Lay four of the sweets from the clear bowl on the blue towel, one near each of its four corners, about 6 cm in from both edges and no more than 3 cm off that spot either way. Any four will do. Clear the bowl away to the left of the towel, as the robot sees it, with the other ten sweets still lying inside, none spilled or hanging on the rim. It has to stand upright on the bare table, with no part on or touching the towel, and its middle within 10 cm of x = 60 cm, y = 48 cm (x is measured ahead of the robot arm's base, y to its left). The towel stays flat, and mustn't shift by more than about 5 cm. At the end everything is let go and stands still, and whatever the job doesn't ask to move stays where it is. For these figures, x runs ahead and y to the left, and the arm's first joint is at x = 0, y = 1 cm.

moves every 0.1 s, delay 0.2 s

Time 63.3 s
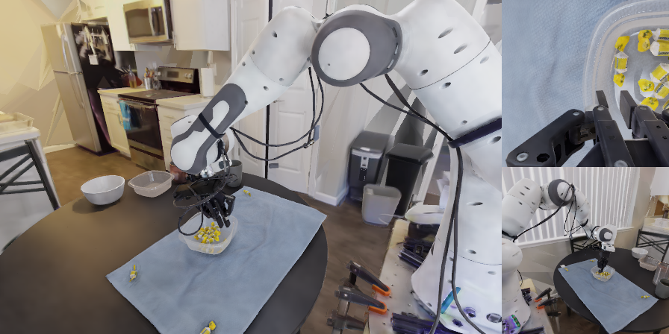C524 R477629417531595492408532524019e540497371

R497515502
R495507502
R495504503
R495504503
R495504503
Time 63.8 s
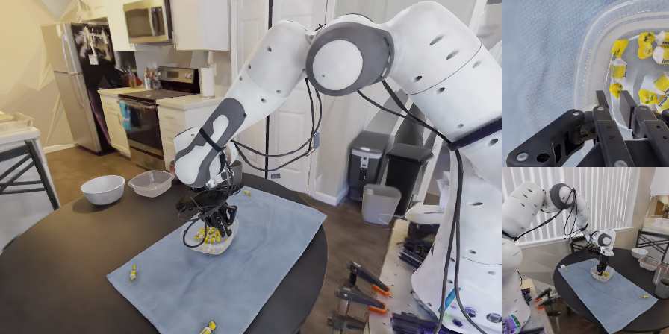C524 R478635417531595492408532524019e539500371

R496504502
R498504501
R500504500
R501503500
hold
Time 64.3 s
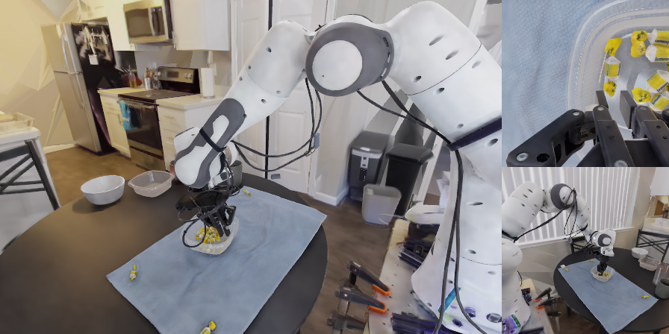C524 R477635417529596493408530524019e539500371

hold
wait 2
R501502499
R502506498
R502509498
R502512499
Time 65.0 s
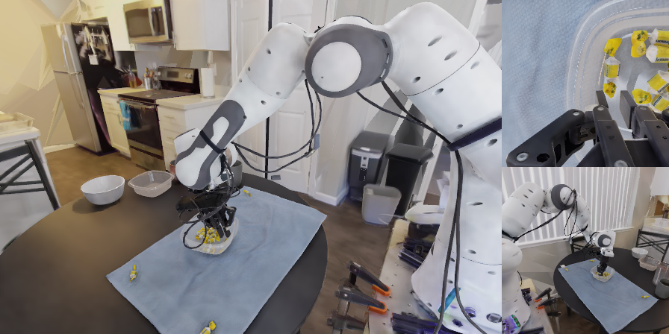C524 R477636417529596493408530524019e538500372

R501513500
R501514500
R500510501
R499506501
R499504501
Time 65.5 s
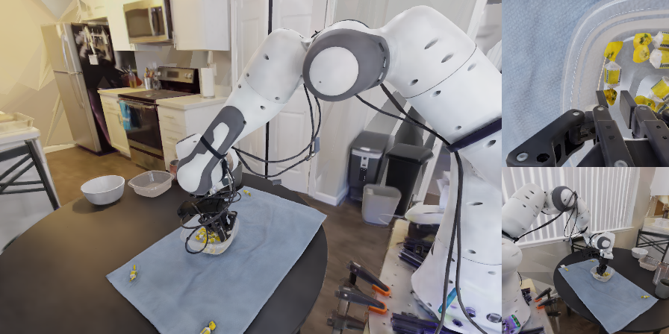C524 R478640417529596493408530524019e538502372

R499504501
R499504501
R499504501
R499504501500500500481
R499504501500500500481
R499504501500500500483
R499503500500500500492
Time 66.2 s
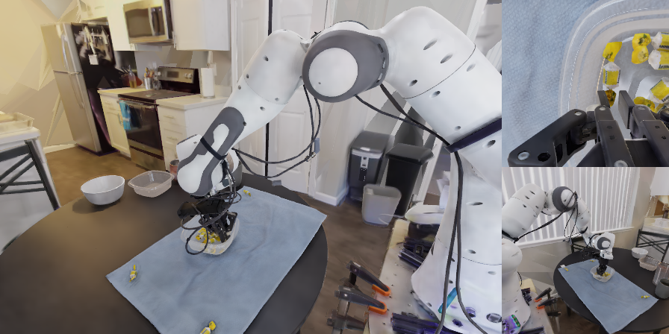C524 R478641417528596493407529524008e537502372

R500497500500500500493
R500491500500500500493
R500479500500500500493
R500467501
R499448503501500507493
R500430505503500513493
R502422508505500519493
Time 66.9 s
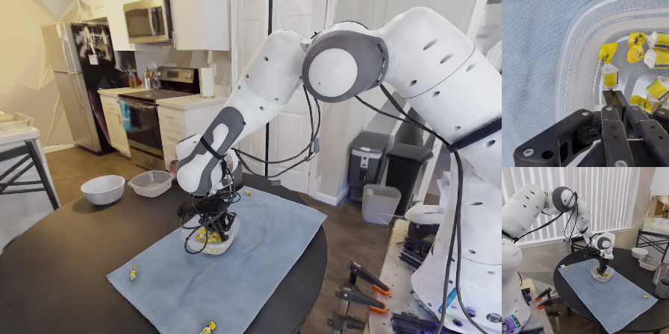C524 R476638418527596494407527524007e540499372

R508421508505500523493
R513435504504500519493
R517449500502500513493
R517467495501500507493
R514480493500500504493
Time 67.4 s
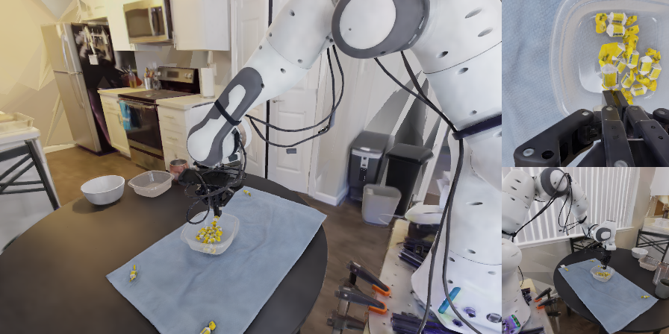C524 R472617424503600500403503525006e549485370

R512488492
R510491493
R509490493
R508489493
R507489494
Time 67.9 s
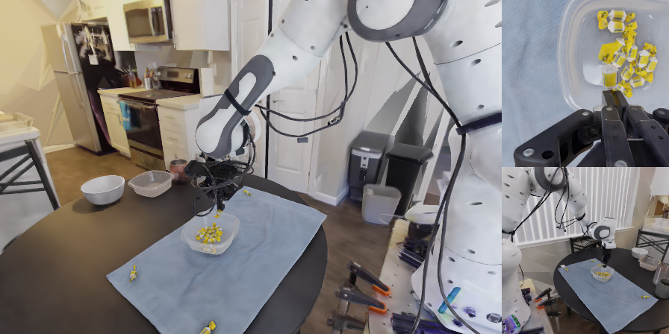C524 R474615424501600500403501525006e553480370

R505491495
R503494497
R502498499
hold
R499503502
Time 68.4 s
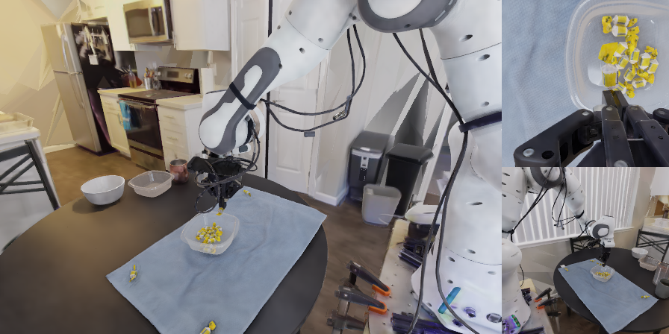C524 R475611422500600500403500525006e556478369

R498503502
R498503502
R498503502
R498503502
R498503502
R498503502
R497502501
R497501501
R497500501
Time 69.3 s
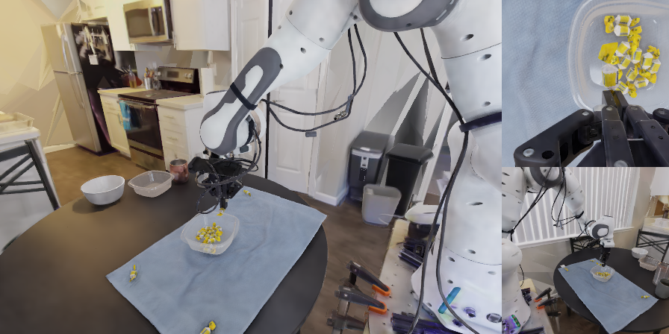C524 R476612422500600500403500525006e556478368

R497499501
hold
hold
hold
hold
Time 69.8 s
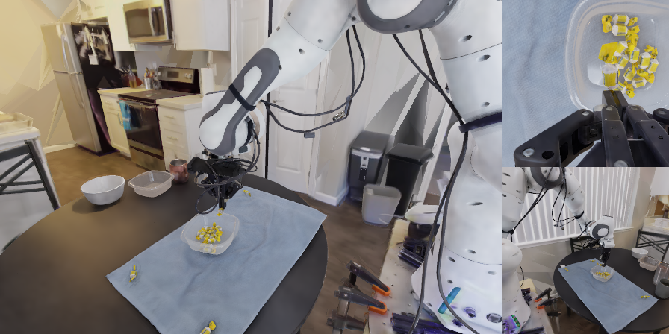C524 R475612423499600500403499525006e556478369

hold
R508501503
R514501506
R530503513
R544505518
R562506526
R575505530
R584502532
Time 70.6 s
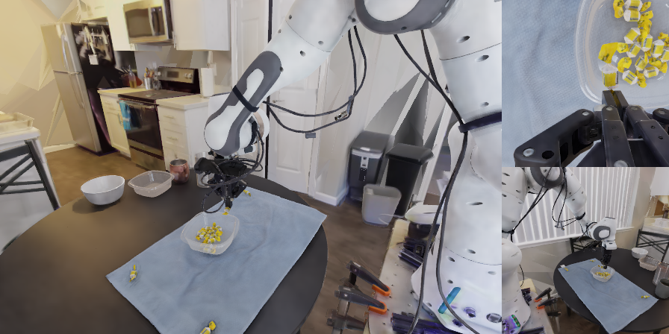C524 R483615429502600501403501525006e557478371

R587500531
R587499529
R586500528
R584501527
R583501527
